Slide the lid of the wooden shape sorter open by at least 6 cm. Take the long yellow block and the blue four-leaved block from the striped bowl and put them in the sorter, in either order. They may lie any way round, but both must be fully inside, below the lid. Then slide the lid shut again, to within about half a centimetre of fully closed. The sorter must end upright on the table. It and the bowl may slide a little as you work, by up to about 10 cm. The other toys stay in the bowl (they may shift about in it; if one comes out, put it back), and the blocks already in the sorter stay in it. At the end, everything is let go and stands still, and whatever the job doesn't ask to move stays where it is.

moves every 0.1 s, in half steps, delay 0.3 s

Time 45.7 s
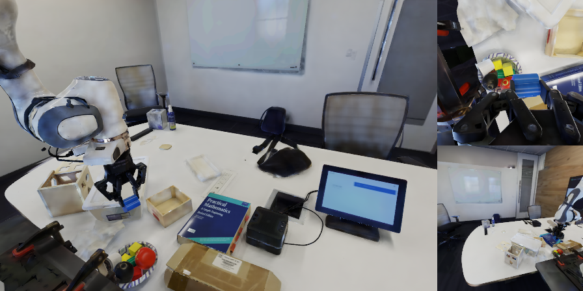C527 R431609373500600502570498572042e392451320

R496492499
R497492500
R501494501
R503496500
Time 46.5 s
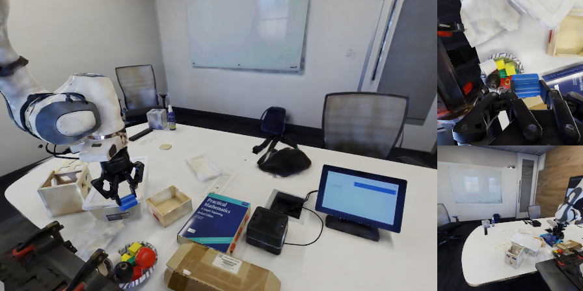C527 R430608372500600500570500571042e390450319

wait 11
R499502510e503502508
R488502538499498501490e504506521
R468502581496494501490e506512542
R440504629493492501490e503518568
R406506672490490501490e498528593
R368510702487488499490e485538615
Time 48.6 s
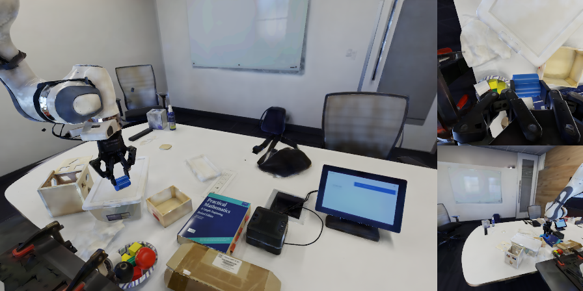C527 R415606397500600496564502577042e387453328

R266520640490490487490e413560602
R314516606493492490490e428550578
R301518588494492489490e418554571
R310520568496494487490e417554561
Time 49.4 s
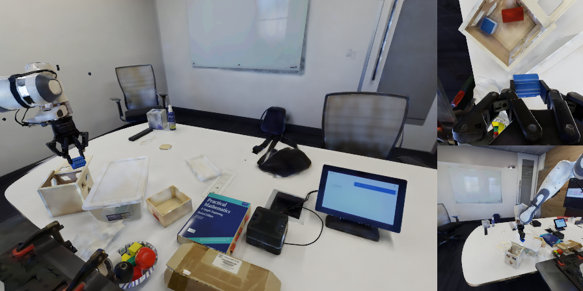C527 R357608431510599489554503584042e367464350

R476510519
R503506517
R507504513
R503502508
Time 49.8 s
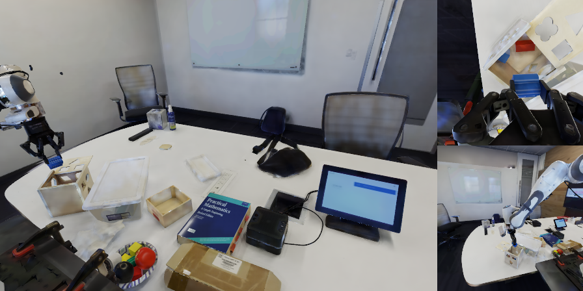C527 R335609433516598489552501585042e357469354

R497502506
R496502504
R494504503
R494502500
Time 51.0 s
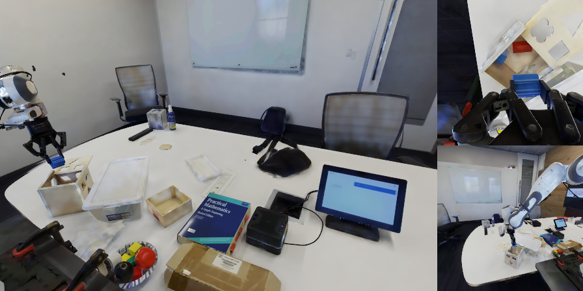C527 R336610435516598489553501585042e357471356

R508558494
R510566493
R511584497
R513594501
R509578506506498503490
R511584506506498503490
R513586504507498501490e475548528
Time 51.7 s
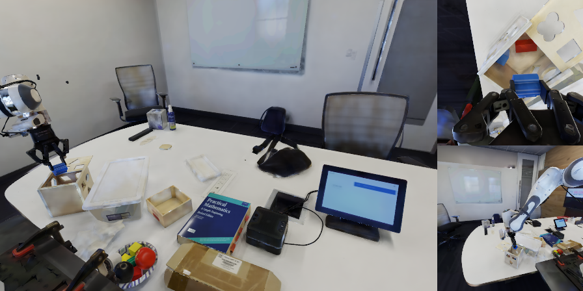C527 R337618433516598486554503584042e356475359

R511572508507498501490e472542523
R513570507506498500490
R507568507
R506560508
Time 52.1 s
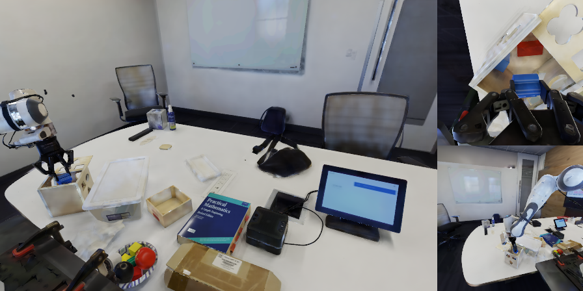C527 R339630432516598486554503584042e355480364

R506556508506498503490
R506544511506498503490
R506536511506498503490
R503524508506498503490
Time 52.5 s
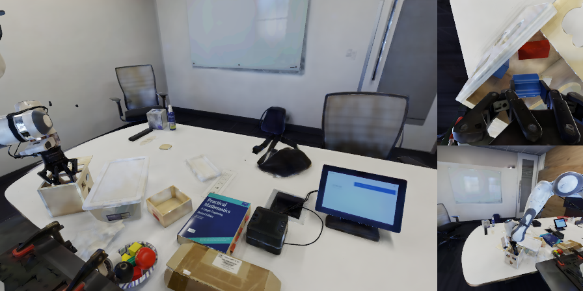C527 R340640430517598486553503584042e353486367

R503514506506498503490e476508496
R503508506506498503490e477502494
R503504508506498503490
R501502507507498501514
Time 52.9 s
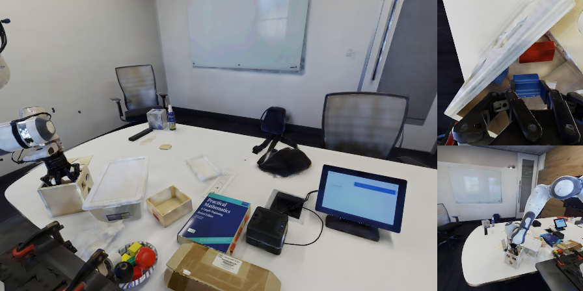C527 R341645430516598486554503584042e353489369

R503502508507496501509
R504502507506496503509
R504502507504498501500
R506502503
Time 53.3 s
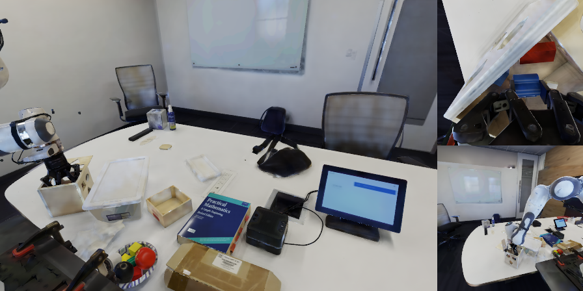C527 R341645430516598486554503584045e351490369

hold
hold
hold
hold
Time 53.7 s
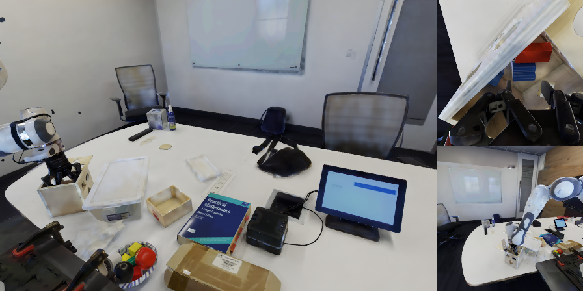C527 R341645431516598488554502584052e350490368

hold
hold
R497476500
R493454499
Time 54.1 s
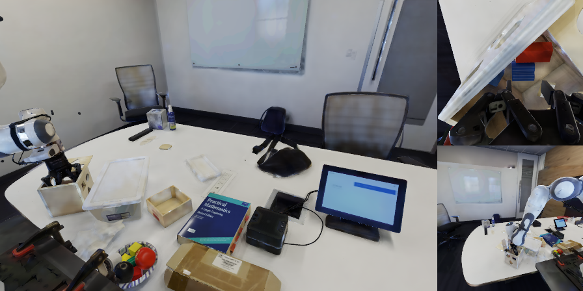C527 R341646431516598489553501585052e350489368

R489416503
R483380503
R482354502
R482338499
R484344493
R489358489
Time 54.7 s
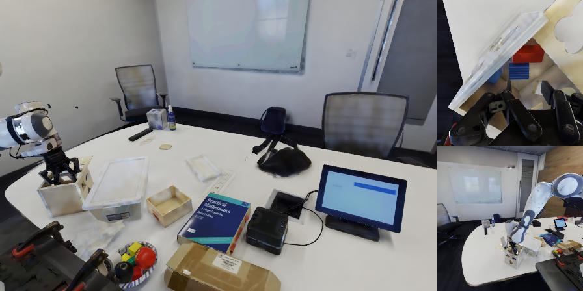C527 R339638434515598491553500585052e350485365

R494388486
R498416484
R506448483
R508470483
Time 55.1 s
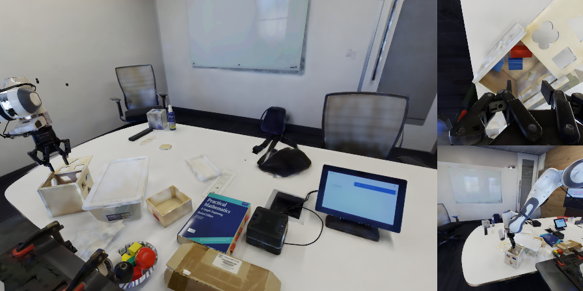C527 R335617436515599491553500585052e353475358

R508484483
R510488484
R508486486
R507486490
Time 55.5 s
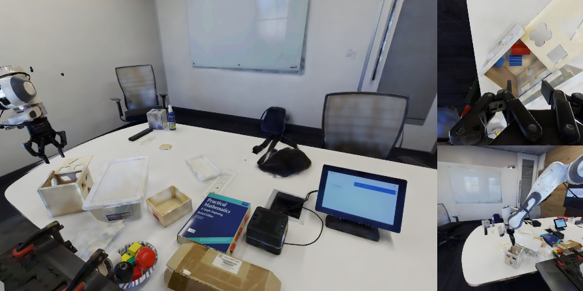C527 R335610436514599491553500585052e354471354

R504486493
R503490497
R501496499
hold
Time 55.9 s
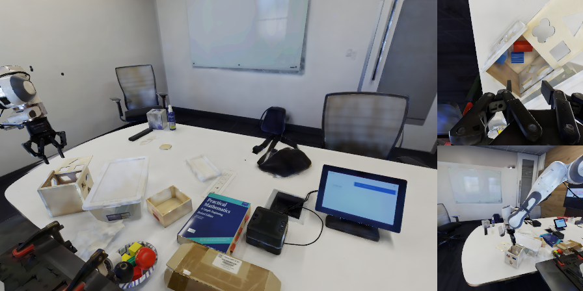C527 R335609435515598489553501585052e354470354

hold
R500504500
hold
hold
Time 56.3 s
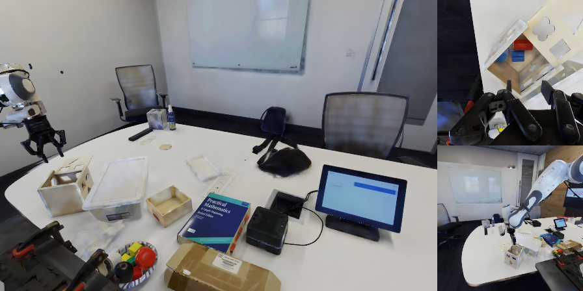C527 R336608434516598488553502585052e355470353

R500502503
R500502503
R500502503
R500502503
R500502503
R500502503
R500502503
R500502503
R500502503
R500502503
R500502503
R510504504e504500501
R540512503500498503500e516498504
R585522499500498506500e535494507
R637534489500498511500e559490508
R687544473500498514500e583484507
R720546451500498517500e605478499
R737544419503498520500e617472487
R740538388504498521500e624466471
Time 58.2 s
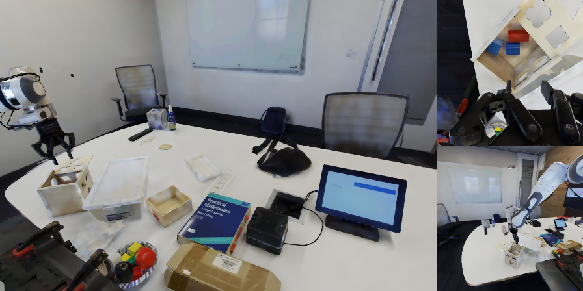C527 R348612434514598488553503585052e359469354

R728530357507498521500e624462454
R707524330509498520500e620460441
R680516312511498517500e613460429
R650510302514498514500e601460420
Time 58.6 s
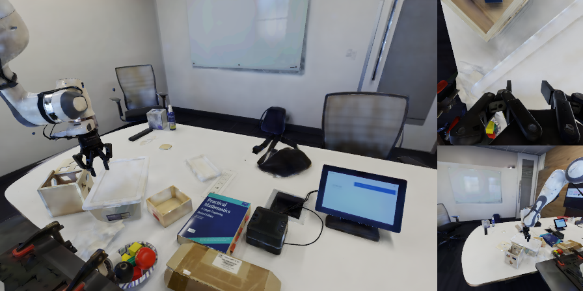C527 R386621424508599488552506585052e375468356

R619504303514500511500e587462415
R589496310514500508500e570464415
R561490330513498504500e556468418
R539486356511498503500e541470425
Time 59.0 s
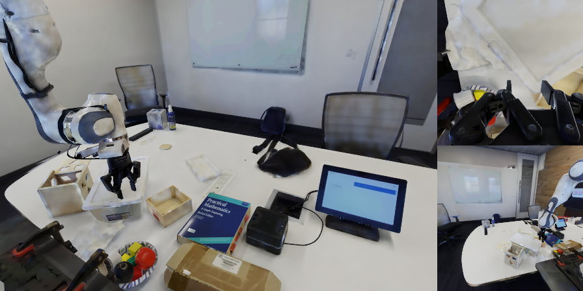C527 R418627397501600492552506585052e392465349

R518484388510498501500e526474436
R505482426507498501500e511478452
R497484463506498500500e501484467
R493484490
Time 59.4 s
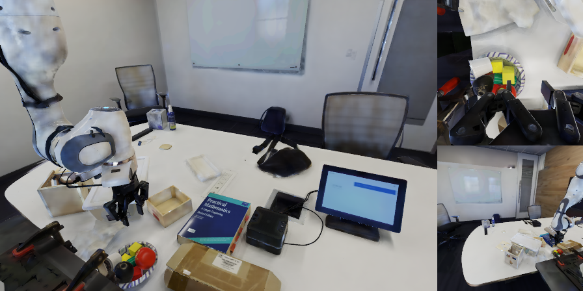C527 R431629371499600496552504585052e402462340

R493486501
R494488503
R494490503
R496490501
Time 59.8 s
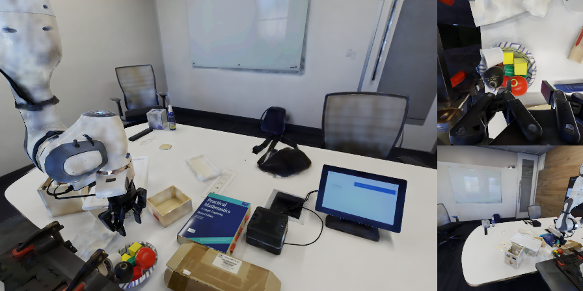C527 R432628364499600497552503586052e404461336

R497492500
R499494499
R501496499
hold
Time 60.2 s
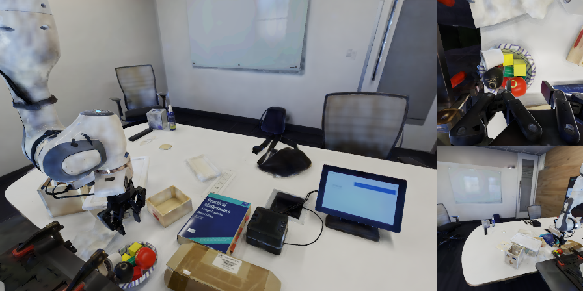C527 R431627364499600498551502586052e404460336

hold
hold
hold
R497532503500498500500
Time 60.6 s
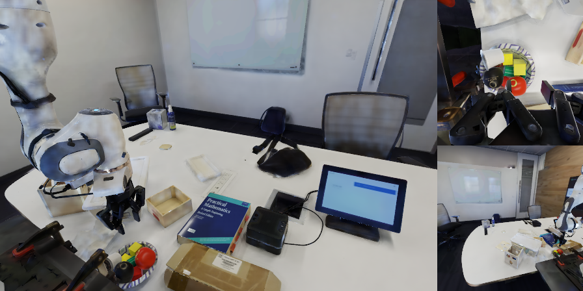C527 R431626364499600499551501586052e404460334

R494562503503496500500
R494580503503494500500
R496598499
R500600500
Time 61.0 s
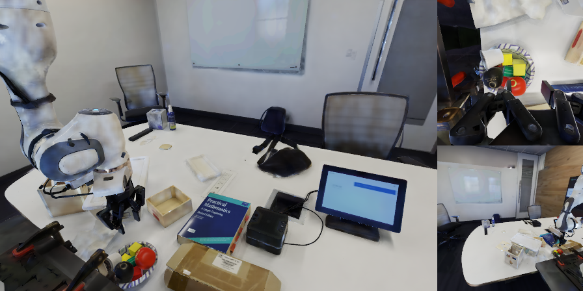C527 R431627364500600500551501586052e404460335

R506594506
R507580510
R507570510
R506560508
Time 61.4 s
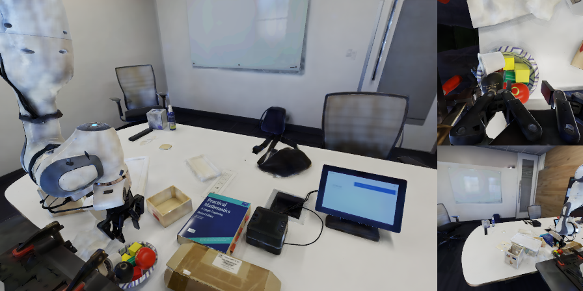C527 R430635364500600501549499587052e411467342

R507552507
R506548506
R506542506
R503542503
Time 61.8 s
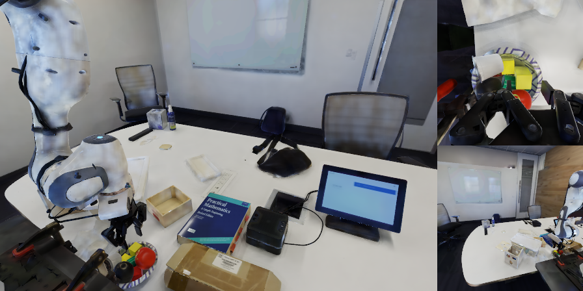C527 R430643364500600501549500587052e415474348

R501540501
R500540500
R500534500
R500530503
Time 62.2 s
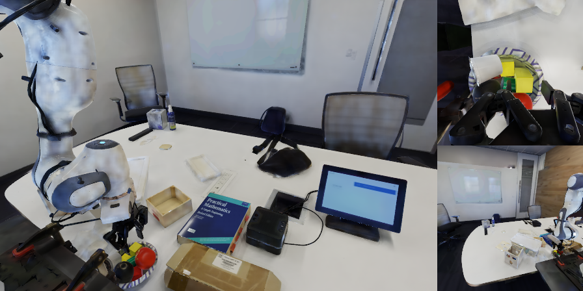C527 R430646364500600500549500587052e417478350

R501524504
R501522504
R503520503
R503520503
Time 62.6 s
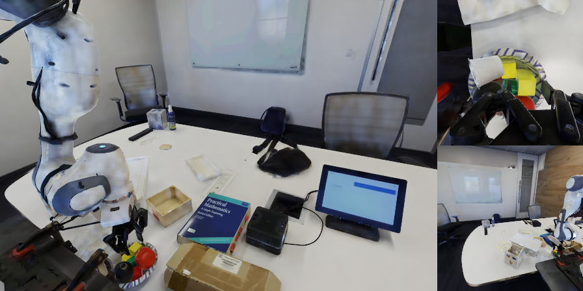C527 R430648364500600500549500587052e418480351

R503518503
R501514501
R501508501
hold
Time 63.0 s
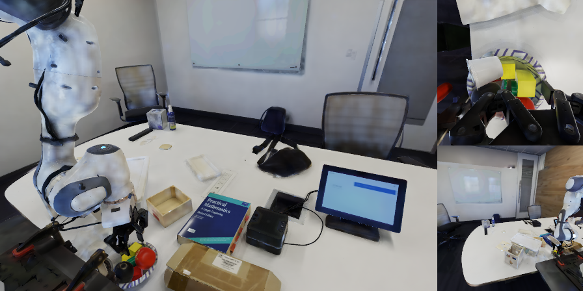C527 R430649364500600500549500587052e419481352

hold
R500496500
R500496500
R499496499
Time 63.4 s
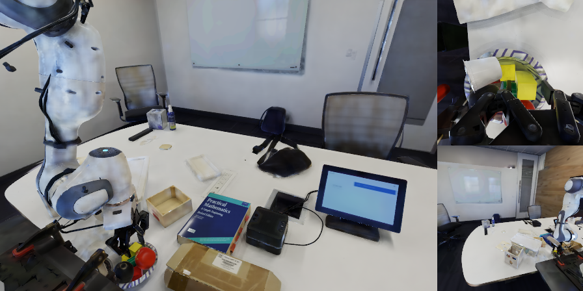C527 R430651364499600500549500587052e420483353

R499496499
R499496499
R499496499
R499496499
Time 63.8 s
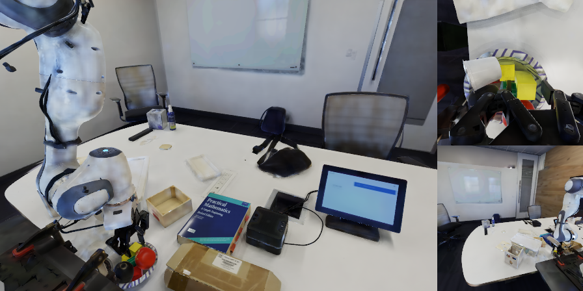C527 R430651364499600500549500587052e420483353

R499496499
R499496499
R499496499
R499496499
R499496499
R499496499
R500496500
R500496500
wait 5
